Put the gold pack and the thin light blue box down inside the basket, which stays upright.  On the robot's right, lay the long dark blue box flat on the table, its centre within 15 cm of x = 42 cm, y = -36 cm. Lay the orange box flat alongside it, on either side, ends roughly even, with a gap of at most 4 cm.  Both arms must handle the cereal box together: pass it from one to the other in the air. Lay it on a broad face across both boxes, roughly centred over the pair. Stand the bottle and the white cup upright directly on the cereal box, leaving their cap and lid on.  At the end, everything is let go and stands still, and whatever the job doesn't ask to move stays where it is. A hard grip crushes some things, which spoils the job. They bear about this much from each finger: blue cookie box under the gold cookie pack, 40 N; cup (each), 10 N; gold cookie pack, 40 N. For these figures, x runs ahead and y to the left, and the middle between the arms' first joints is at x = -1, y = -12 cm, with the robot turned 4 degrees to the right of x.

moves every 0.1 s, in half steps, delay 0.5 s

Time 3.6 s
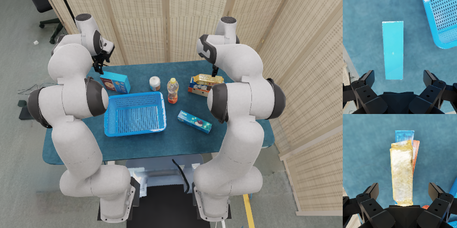C562 R564723437500600500481500402085e555623323 L404720439498600502476501403085e424624324

L502504502
hold
hold
hold
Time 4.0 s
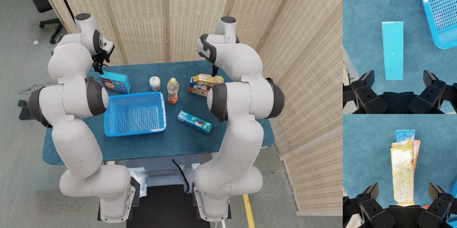C562 R563723437500600500481500402085e555624324 L404720439499600501475500403085e424625324

hold
hold
hold
R496518498502498500500
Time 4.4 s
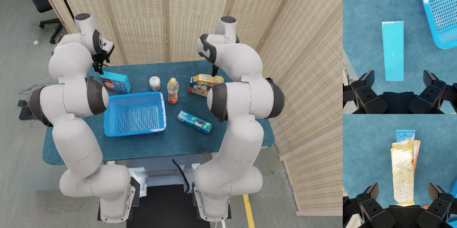C562 R563723437500600500481500402085e555624324 L404721440499600500475500403085e423626325

R494536500
R490558503502494500500
R485576509502492500500
R483586511502492500500
R485590511504492500500
R489588511504494500500
R493586508506494500500
